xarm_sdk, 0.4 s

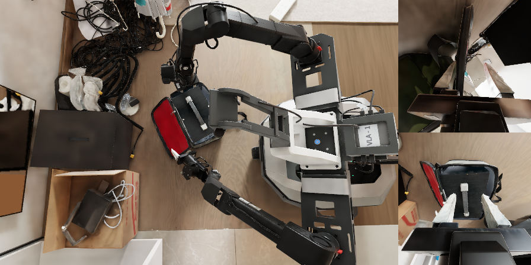R 384 -275 237, 1 -1 -100, -91 -42 -1, 54. L 436 -5 88, 65 -62 -44, 72 33 61, 59. Camera 328 113 1193, 0 -18 -98, -100 -1 0
right.set_servo_cartesian([384.0, -274.8, 236.7, -179.6, -1.0, -65.1])
right.set_gripper_position(458)
left.set_servo_cartesian([435.9, -4.6, 88.5, 125.5, 41.4, 71.8])
left.set_gripper_position(500)

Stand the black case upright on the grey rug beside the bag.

right.set_servo_cartesian([362.0, -226.2, 234.8, -179.3, -0.4, -63.8])
right.set_gripper_position(467)
left.set_servo_cartesian([428.5, -10.3, 82.6, 133.1, 45.5, 80.7])
left.set_gripper_position(505)
